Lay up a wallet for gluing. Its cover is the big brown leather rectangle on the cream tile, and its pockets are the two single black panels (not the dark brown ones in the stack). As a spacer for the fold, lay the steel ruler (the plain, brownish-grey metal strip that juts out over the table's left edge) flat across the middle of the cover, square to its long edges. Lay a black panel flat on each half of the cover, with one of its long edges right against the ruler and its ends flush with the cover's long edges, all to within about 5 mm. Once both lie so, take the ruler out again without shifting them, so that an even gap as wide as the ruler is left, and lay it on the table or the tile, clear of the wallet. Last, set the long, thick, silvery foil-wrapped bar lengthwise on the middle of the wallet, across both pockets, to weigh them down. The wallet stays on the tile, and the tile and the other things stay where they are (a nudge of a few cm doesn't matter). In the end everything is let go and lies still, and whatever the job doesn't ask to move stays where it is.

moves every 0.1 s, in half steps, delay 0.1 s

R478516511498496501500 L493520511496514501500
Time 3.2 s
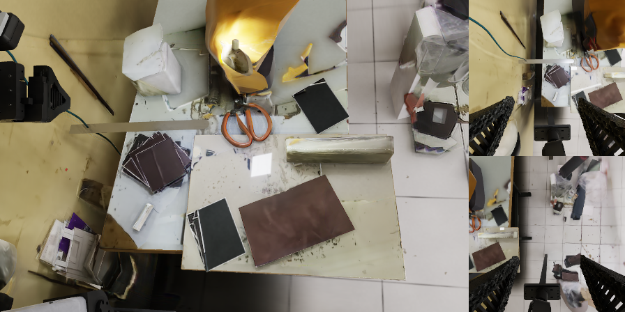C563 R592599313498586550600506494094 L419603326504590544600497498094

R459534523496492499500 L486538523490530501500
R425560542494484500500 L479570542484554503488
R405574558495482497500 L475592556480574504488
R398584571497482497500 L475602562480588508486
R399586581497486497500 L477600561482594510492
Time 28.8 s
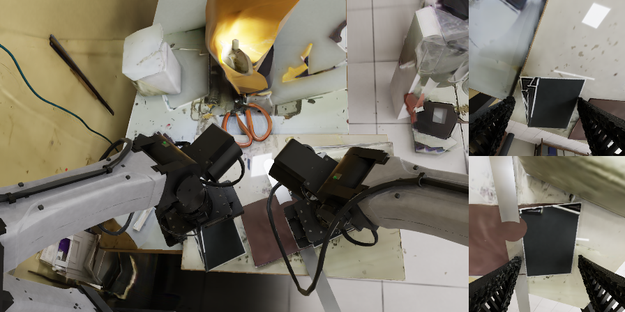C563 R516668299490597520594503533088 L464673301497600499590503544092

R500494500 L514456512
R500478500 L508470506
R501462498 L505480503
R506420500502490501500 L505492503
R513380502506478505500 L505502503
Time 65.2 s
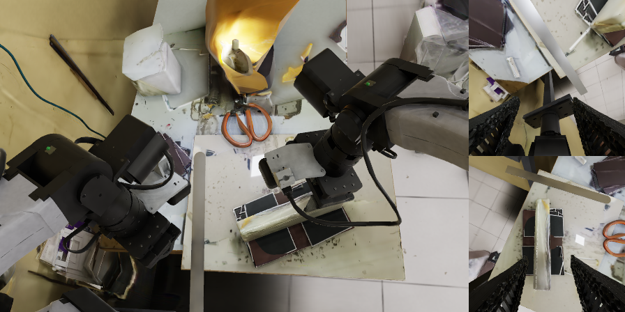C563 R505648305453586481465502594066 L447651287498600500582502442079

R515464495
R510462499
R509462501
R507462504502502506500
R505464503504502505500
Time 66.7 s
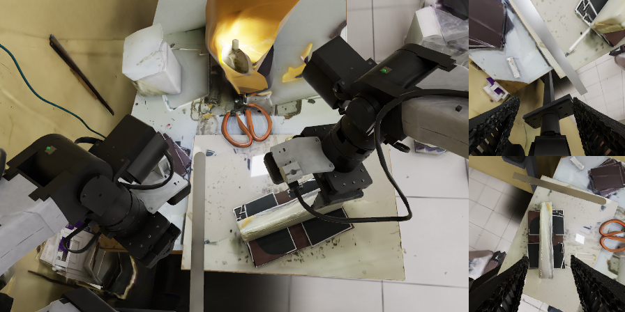C563 R508643305453586480466503594066 L447651287498600500582502442079

hold
hold
hold
hold
hold
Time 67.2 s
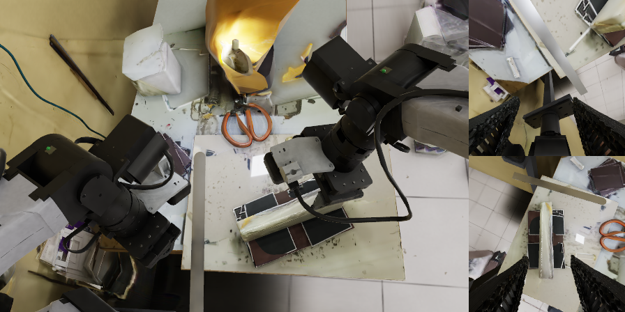C563 R508643305453586480466503594066 L447651287498600500582502442079

hold
hold
hold
hold
hold
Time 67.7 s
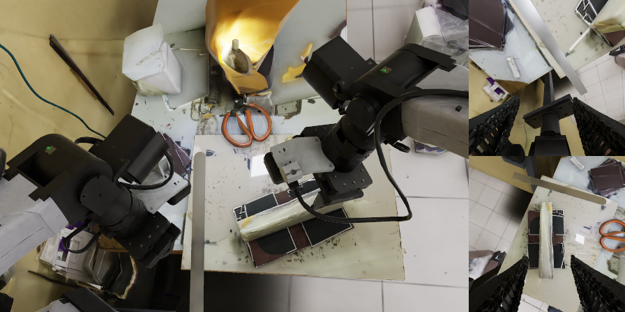C563 R508643305453586480466503594066 L447651287498600500582502442079

done
